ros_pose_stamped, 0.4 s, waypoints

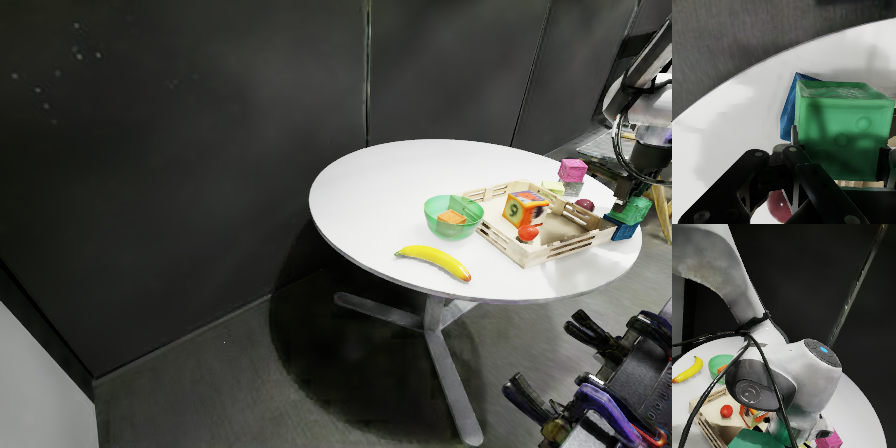R 366 -470 87, -1 2 -100, 14 99 2, 48. Camera 198 525 542, 69 -46 -56, -57 -82 -4
pose: {position: {x: 0.3659, y: -0.4701, z: 0.0874}, orientation: {x: -0.072, y: -0.997, z: -0.011, w: 0.007}}
gripper: {position: 0.0479}

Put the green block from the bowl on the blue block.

pose: {position: {x: 0.3690, y: -0.4745, z: 0.0858}, orientation: {x: -0.071, y: -0.998, z: -0.001, w: -0.002}}
gripper: {position: 0.0290}
